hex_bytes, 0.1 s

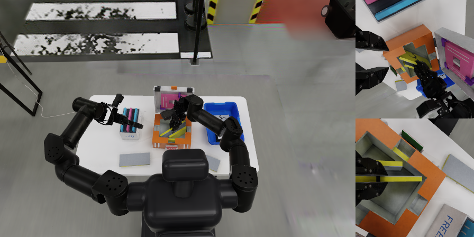R -8 1236 618, -25 95 -18, -56 1 83, 13. L -204 1110 565, 70 71 4, 65 -61 -46, 35. Camera 1339, 2 87 49, 100 -2 0

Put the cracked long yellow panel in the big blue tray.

83B80F78280E8187F1FFF800800800800800800AA4
